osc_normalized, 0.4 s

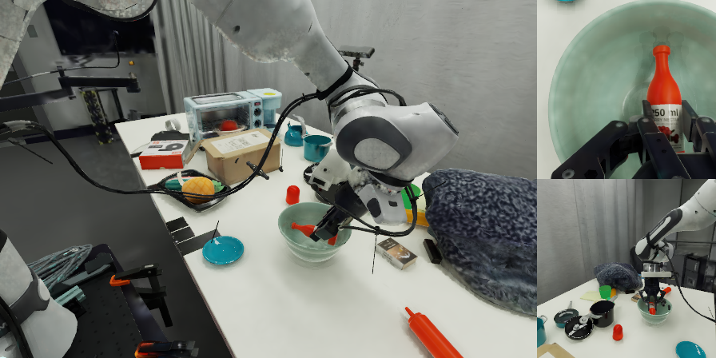R 563 -90 57, -23 44 -87, 88 48 1, 29. Camera 212 -412 470, 47 72 -50, 84 -55 0

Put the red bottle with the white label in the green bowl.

[-0.003, -0.001, 0.000, -0.002, -0.001, 0.006, 0.00]
